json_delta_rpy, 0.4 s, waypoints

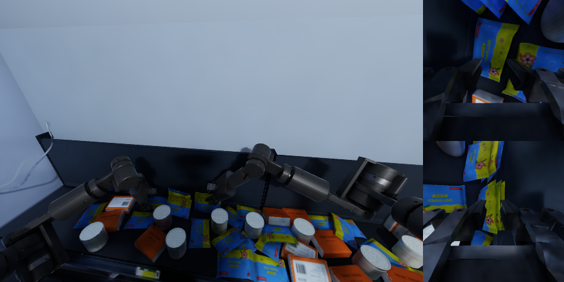R 606 5 117, 43 41 -80, 90 -12 43, 25. L 632 305 47, 35 1 -94, -93 -16 -34, 43. Base. Camera 107 -1 653, 90 -1 -44, 0 -100 1

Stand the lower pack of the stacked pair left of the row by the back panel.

{"right": {"position": {"x": 0.2, "y": 0.0, "z": 0.0}, "grip": 0.34}, "left": {"position": {"x": 2.3, "y": -0.6, "z": -21.3}, "rotation": {"roll": -0.3, "pitch": 0.0, "yaw": 0.3}, "grip": 0.56}}
